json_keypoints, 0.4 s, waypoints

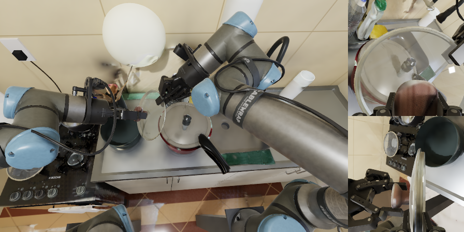R 406 7 424, -18 68 -71, 18 -69 -71, 18. L 385 85 380, 21 -80 -56, -52 -58 63, 51. Camera 88 4 862, 51 -7 -86, -8 -100 3
{"right": {"points": [427.6, -74.8, 509.1, 402.4, 19.9, 437.4, 409.0, -5.9, 410.9]}, "left": {"points": [360.3, 181.0, 447.4, 366.7, 64.6, 402.1, 403.2, 105.6, 357.3]}}

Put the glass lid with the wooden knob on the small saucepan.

{"right": {"points": [428.8, -78.9, 513.7, 400.9, 26.2, 452.7, 413.0, -20.3, 404.8]}, "left": {"points": [360.2, 181.2, 447.3, 376.9, 76.4, 389.4, 392.7, 94.0, 370.1]}}
